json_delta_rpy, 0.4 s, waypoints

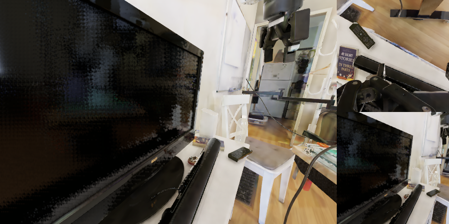R 96 318 462, 16 -21 -96, -99 -9 -15, 88. Camera -347 527 403, 94 22 -24, 24 -97 3

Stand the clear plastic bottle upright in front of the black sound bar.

{"arm": {"position": {"x": 144.9, "y": -34.5, "z": -66.9}, "rotation": {"roll": 5.3, "pitch": 2.1, "yaw": -7.9}}}
